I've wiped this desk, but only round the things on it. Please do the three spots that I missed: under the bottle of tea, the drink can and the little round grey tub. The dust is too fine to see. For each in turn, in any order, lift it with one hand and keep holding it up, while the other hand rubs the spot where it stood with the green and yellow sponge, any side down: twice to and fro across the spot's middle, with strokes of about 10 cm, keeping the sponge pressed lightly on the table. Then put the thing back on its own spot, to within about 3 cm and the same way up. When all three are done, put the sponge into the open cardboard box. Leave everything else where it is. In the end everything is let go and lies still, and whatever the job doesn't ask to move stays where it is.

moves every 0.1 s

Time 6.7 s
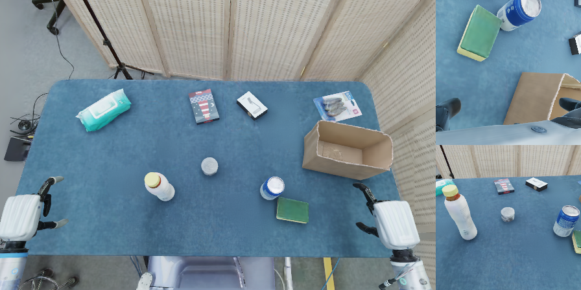C568 R592663270462583541483450585101e609596194 L391669273544579542497455589106e373598197

R495503500497502499489 L503499501500501501478
R490507501495504499489 L506497502499503502478
R477514501489508499500 L514494504499506503493
R469521502484512497500 L519492506498508505500
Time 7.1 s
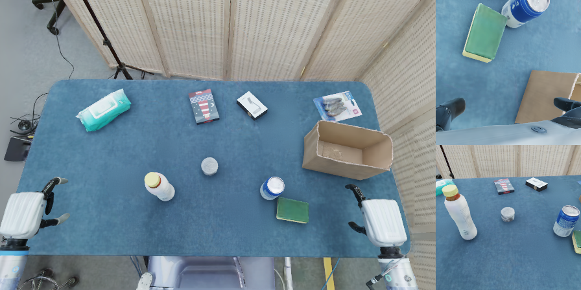C568 R587668270471589535489461591092e609596196 L394667274543582539503456590085e373595199

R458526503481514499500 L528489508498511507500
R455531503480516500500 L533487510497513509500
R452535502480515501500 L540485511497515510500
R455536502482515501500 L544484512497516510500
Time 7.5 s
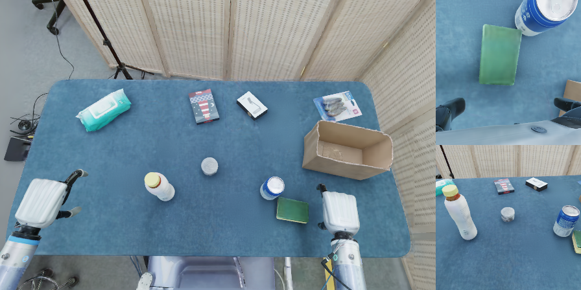C568 R571681271483598513508488599092e605609205 L408662279537589528526461588085e374586206

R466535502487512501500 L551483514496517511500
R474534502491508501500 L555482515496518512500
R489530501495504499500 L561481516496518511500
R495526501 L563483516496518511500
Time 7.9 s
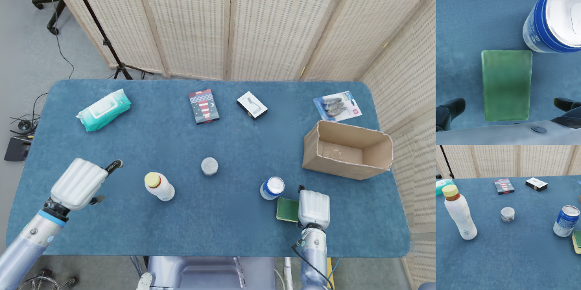C568 R563694271483598503518500598092e595625213 L431655285526595515553473580085e379573217

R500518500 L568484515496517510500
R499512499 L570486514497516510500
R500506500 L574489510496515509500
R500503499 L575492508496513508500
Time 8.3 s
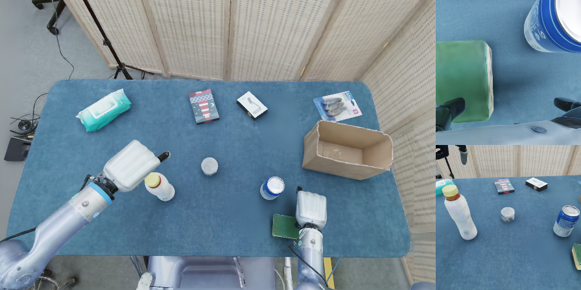C568 R563698271483599503518500598092e594627213 L458650291512599506573487567085e392565232

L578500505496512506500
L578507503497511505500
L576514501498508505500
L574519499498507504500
